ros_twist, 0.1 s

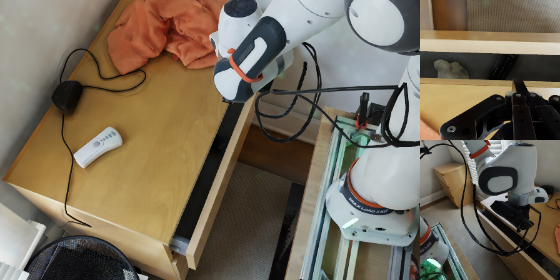R 371 -180 50, -2 0 -100, 1 100 0, 0. Camera 226 430 1001, 15 -44 -89, -94 -33 0

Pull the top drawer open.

twist: {linear: {x: 0.001, y: -0.003, z: -0.030}, angular: {x: 0.00, y: 0.00, z: 0.00}}
gripper: {position: 0.000}
